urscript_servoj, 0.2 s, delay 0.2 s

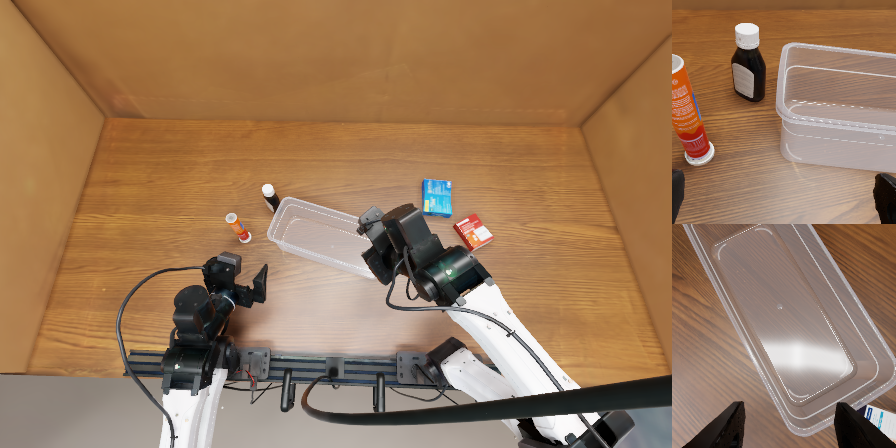R joints 34 61 58 -55 -5 -9, 224 -84 219, 43 37 -82, 70 -71 4, 44. L joints -1 0 9 -32 14 0, 207 203 148, 88 -25 -40, -24 -97 9, 90. Camera -8 -21 874, 41 3 -91, 3 -100 -2
servoj([0.5884, 1.0694, 1.0137, -0.9516, -0.0866, -0.1537]) # right
rq_move(129) # right
servoj([-0.0223, 0.0085, 0.1570, -0.5524, 0.2409, 0.0002]) # left
rq_move(0) # left

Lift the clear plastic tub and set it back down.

servoj([0.6882, 1.3701, 1.2303, -0.9919, -0.1814, -0.3715]) # right
rq_move(131) # right
